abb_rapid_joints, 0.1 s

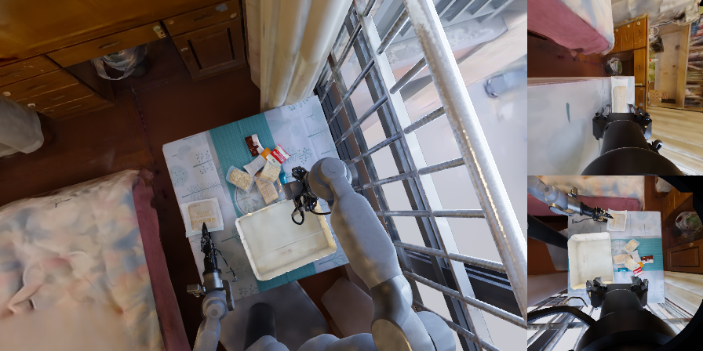R joints -70 -54 10 93 67 0 -66, 382 -456 295, 4 13 -99, 94 -34 0, 88. L joints 55 -79 22 -104 -97 -28 -34, 484 -119 26, 82 -38 -42, 38 -18 91, 44. Camera 413 -333 1361, 7 -6 -100, -62 -79 1
T_ROB_R: MoveAbsJ [-70.5,-54.0,9.7,92.8,67.0,0.0,-66.1], vmax, fine, tool0;
T_ROB_R: g_MoveTo 87.8;
T_ROB_L: MoveAbsJ [55.2,-79.0,21.6,-104.2,-97.5,-27.7,-33.9], vmax, fine, tool0;
T_ROB_L: g_MoveTo 44.4;

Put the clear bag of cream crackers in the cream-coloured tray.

T_ROB_L: MoveAbsJ [53.6,-80.2,21.2,-102.2,-98.0,-27.2,-34.0], vmax, fine, tool0;
T_ROB_L: g_MoveTo 44.6;
